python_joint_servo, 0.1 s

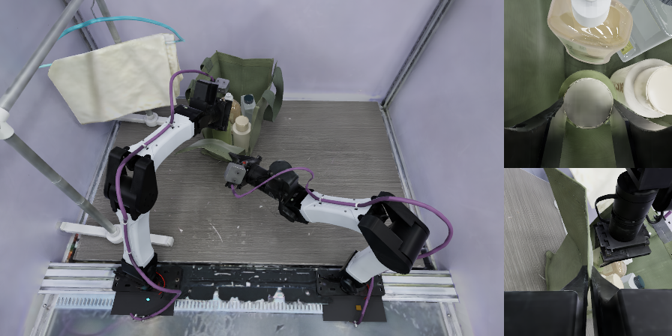R joints 50 89 43 46 -7 -47, 306 57 226, 53 85 2, 58 -38 72, 3. L joints -22 114 96 -22 -4 -3, 508 111 149, 72 -22 -65, -30 -95 0, 47. Camera -146 -9 909, 52 0 -86, 2 -100 0
right.servo_j([0.876, 1.546, 0.752, 0.810, -0.131, -0.816])
right.gripper.move(0.003)
left.servo_j([-0.390, 1.998, 1.681, -0.391, -0.062, -0.046])
left.gripper.move(0.047)

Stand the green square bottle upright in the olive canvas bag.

right.gripper.move(0.000)
left.servo_j([-0.387, 1.993, 1.631, -0.328, -0.054, -0.037])
left.gripper.move(0.001)
